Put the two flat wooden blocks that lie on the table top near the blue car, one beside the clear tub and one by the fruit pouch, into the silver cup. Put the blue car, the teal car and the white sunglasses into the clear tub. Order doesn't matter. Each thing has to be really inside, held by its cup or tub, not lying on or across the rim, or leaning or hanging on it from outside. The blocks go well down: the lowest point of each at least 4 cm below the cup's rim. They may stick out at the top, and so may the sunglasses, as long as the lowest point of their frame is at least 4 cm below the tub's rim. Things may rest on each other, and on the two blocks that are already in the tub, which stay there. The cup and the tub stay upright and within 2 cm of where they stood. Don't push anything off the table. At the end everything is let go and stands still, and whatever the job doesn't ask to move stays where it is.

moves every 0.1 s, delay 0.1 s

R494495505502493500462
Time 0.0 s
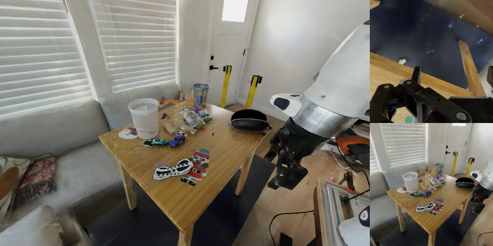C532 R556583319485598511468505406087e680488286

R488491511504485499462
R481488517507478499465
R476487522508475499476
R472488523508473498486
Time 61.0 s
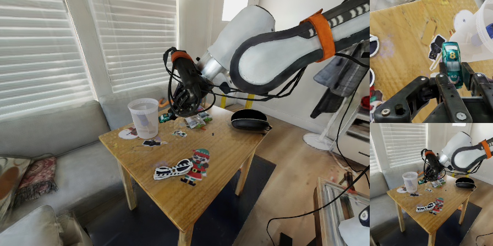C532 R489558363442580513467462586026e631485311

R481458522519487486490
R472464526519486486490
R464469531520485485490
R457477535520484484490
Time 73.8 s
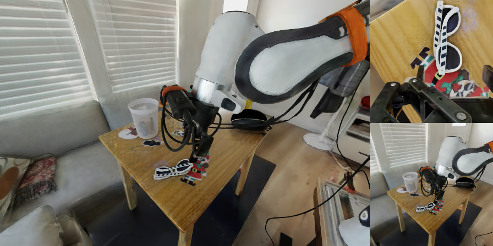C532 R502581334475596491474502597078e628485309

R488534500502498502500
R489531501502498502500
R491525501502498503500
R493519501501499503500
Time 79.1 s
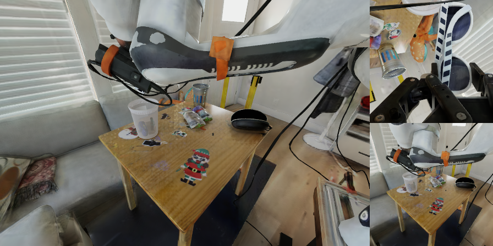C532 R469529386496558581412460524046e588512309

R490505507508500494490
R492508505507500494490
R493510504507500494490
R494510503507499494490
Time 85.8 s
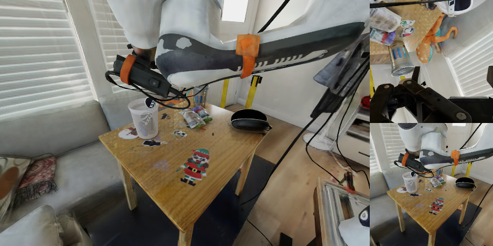C532 R479533385498562578408467523087e598502307

R504502495495500497500
R503503495495500497500
R503503496495500498500
R502501497496500498500
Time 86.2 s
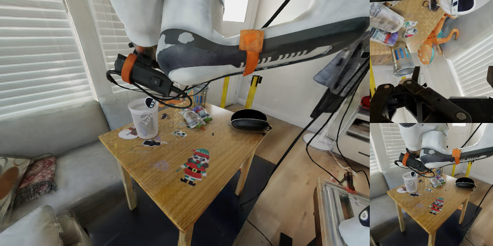C532 R480534384499564577408469524087e598501308

R500498499
R499497500
R497498500
R497499500
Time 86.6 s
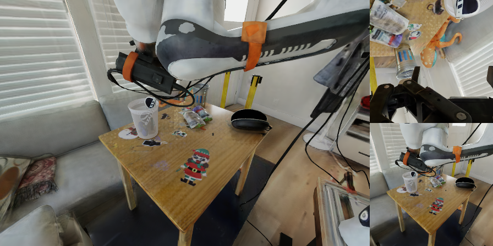C532 R481534383499566575408471525087e599501308

R497501501
R497501501
R497502502
R497502502
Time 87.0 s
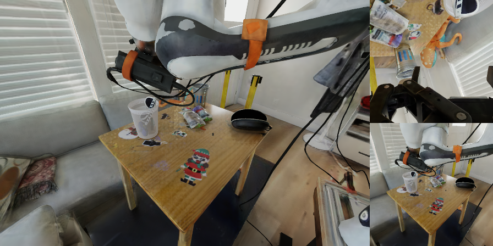C532 R481533383499566575408471525087e598501308

R498501502
hold
hold
hold
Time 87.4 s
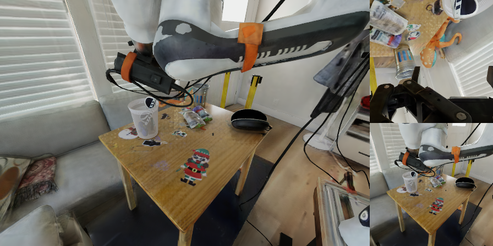C532 R480534383499566575408471525087e598502308

hold
hold
hold
hold
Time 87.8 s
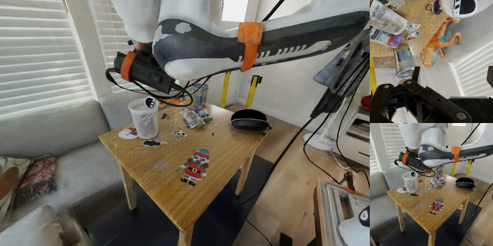C532 R480534383499566575408471525087e598502308

hold
hold
hold
hold
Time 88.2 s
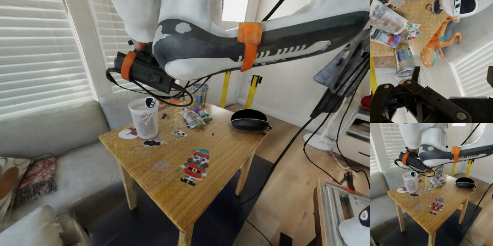C532 R480534384499566575408471525087e598502308

hold
hold
hold
hold
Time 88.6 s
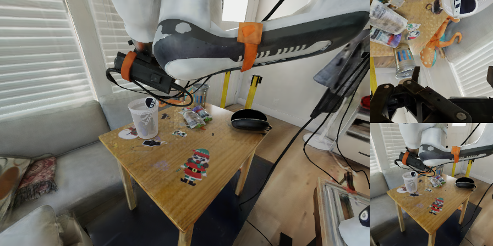C532 R480534384499566575408471525087e598502308

done
